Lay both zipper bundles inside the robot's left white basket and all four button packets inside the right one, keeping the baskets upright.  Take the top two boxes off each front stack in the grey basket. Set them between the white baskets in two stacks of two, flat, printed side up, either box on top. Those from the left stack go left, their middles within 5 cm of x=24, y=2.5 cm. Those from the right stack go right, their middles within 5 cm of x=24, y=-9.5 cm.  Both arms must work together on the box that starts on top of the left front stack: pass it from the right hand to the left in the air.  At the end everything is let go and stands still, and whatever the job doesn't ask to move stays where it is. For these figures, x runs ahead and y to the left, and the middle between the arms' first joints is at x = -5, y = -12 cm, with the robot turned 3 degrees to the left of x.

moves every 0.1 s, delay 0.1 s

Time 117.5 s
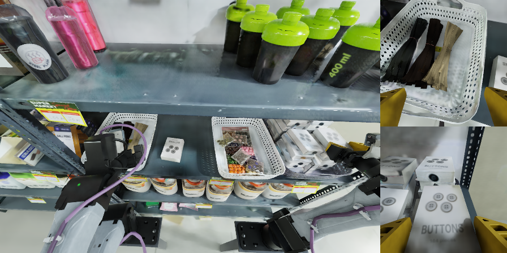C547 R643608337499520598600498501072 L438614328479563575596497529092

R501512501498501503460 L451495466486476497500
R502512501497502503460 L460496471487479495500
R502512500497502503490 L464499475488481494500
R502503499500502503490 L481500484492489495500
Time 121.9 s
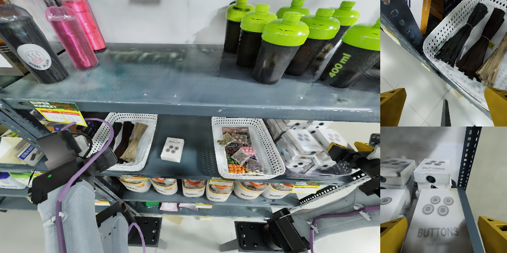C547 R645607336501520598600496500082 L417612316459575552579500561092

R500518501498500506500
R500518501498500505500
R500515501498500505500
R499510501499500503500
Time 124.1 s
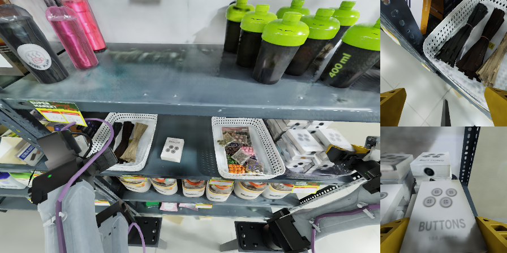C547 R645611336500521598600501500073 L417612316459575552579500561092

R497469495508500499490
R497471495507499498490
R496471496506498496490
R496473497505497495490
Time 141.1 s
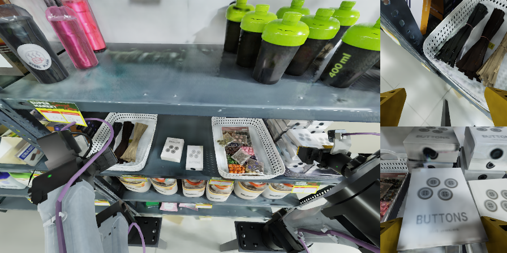C547 R618614336496548587600501504087 L417612316459575552579500561092

R501500500500500500460
R501500500500500500460
R501491500503501500490
R501482499506501500490
R501475497509501500490
R500467496512501500490
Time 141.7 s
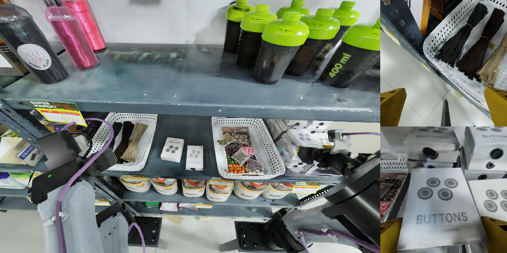C547 R618614336495548587600501504087 L417612316459575552579500561092

R499468497512500500490
R498474498510499499490
R497481500508499500490
R498483500507499499490
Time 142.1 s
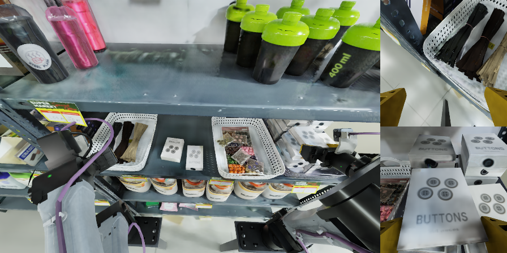C547 R618610335496544590600502503087 L417612316459575552579500561092

R498484500507499499490
R499484500507499498490
R499486500506499498490
R499491500504499498490
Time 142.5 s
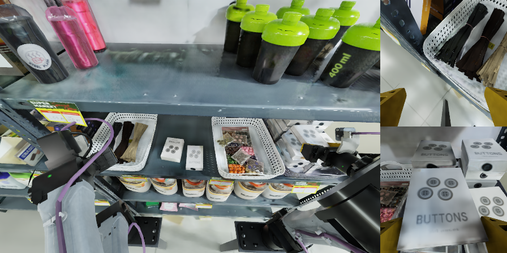C547 R618607335496541591600502504087 L417612316459575552579500561092

R499497500
hold
R500503499
R500504499
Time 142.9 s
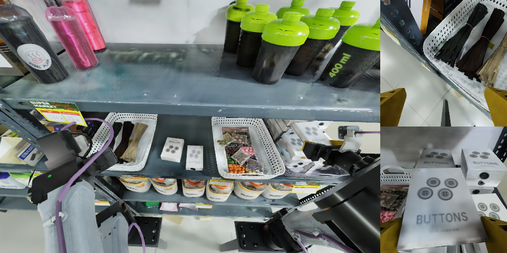C547 R618604335496538592600500505087 L417612316459575552579500561092

R499504499
R499504499
R500503500
hold
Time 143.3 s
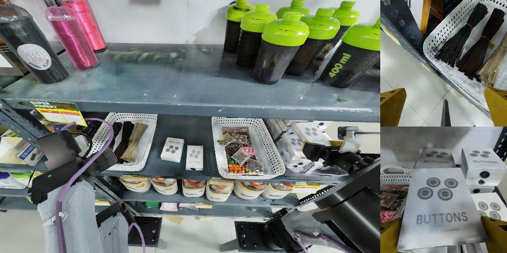C547 R618605335495538592600501505087 L417612316459575552579500561092

hold
R483509492490504499490
R465517485480508498490
R447515485478508495490
R437511490479505493490
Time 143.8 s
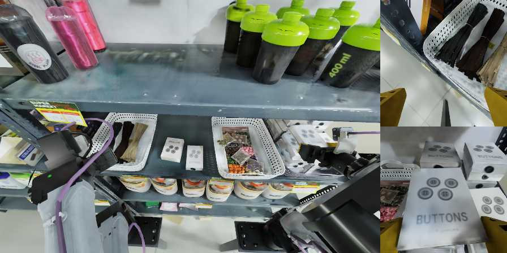C547 R612605333500544590600496502087 L417612316459575552579500561092

R438513493483506496490
R441517494485509500490
R447518497487511504490
R453516500490513505490
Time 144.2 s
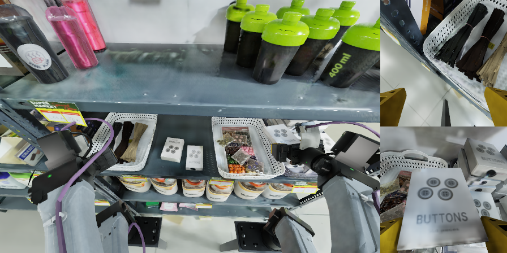C547 R586605334498553585599488509087 L417612316459575552579500561092

R460512504493514506490
R463508506496516506490
R465502509500517506490
R465497512505518506490
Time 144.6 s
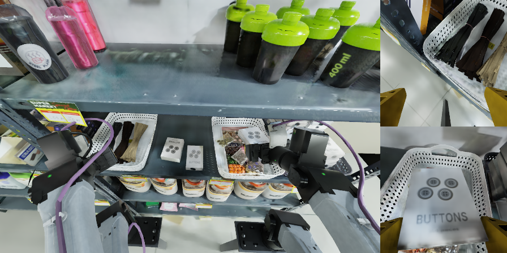C547 R564609335491559580599496514087 L417612316459575552579500561092

R462493515508519506490
R458490518510520506490
R451490518510519505490
R446486519511519504490
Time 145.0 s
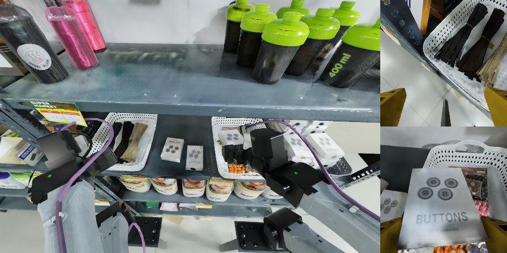C547 R543613335488561578599501514087 L417612316459575552579500561092

R442478523513521505490
R438470527515522507490
R436472527517524509490
R437480524517524509490
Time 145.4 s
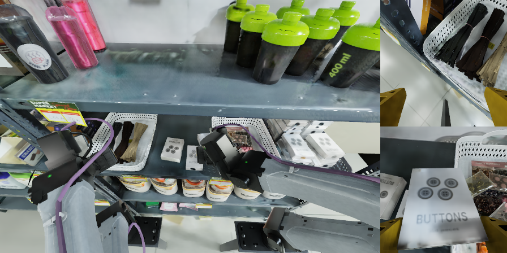C547 R520617337493563577600500508087 L417612316459575552579500561092

R439490520517525509490
R439495518518524509490
R442502515517521506490
R446508511516517501490
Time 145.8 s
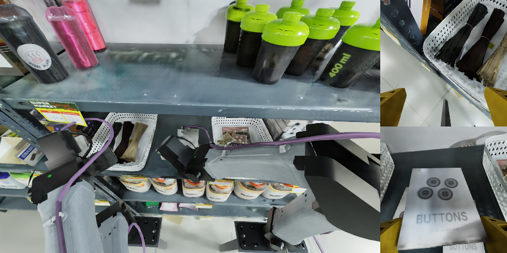C547 R496620342499558582599509495087 L417612316459575552579500561092

R463515507513512495490
R478520504511509490490
R497516503509507488490
R505510504508507488490
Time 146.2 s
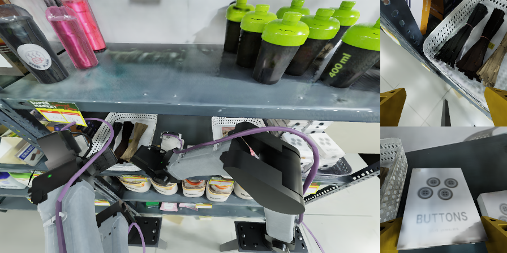C547 R480629343503554584599511489087 L417612316459575552579500561092

R508503504508506489490
R507500504508505490490
R507502504508505489490
R507504503507504489490
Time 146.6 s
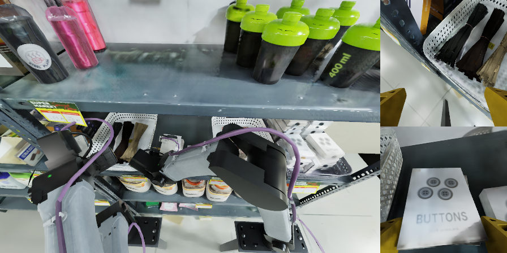C547 R480632343506554584599508488087 L417612316459575552579500561092

R507506502507504489490
R508507501506504489490
R508508501505503489490
R508509501504503489490
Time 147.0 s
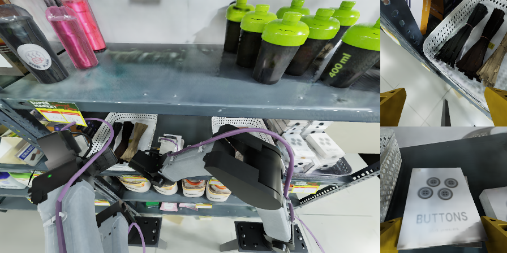C547 R480633344508552585599507487087 L417612316459575552579500561092

R508508500504503490514
R508508500504503490507
R508507500504503490506
R508505500504503491500
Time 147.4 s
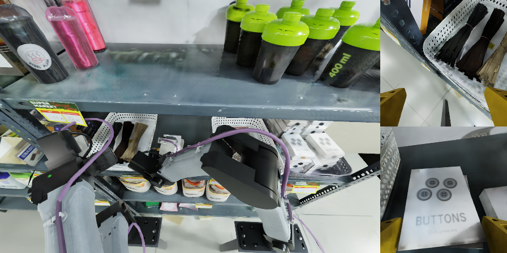C547 R480634344509552585599505486092 L417612316459575552579500561092

R507503500504503491500
R507502500504503491500
R507492500505502494500
R507479500506502497500
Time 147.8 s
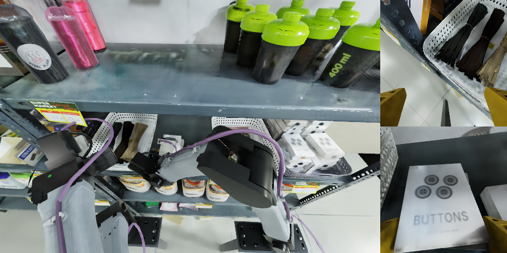C547 R480636344511552585599503486092 L417612316459575552579500561092

R505469495506500501500
R504462491506499503500
R504463492506499503500
R506471494505500502500
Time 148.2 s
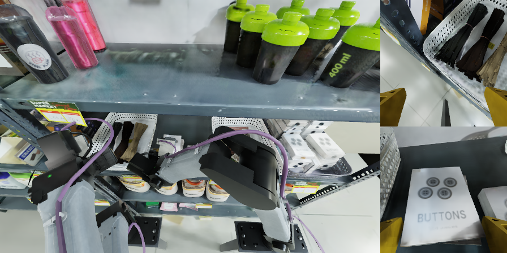C547 R479632343509550586599505487092 L417612316459575552579500561092

R509483498504501499500
R510489498503501498500
R510489499503501498500
R510489499503501498500
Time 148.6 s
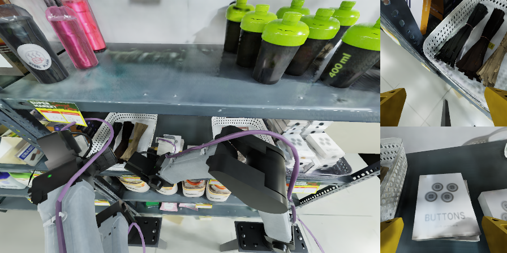C547 R479629342508549587599507487092 L417612316459575552579500561092

R507489499503501499500
R504490500
R502494500
hold
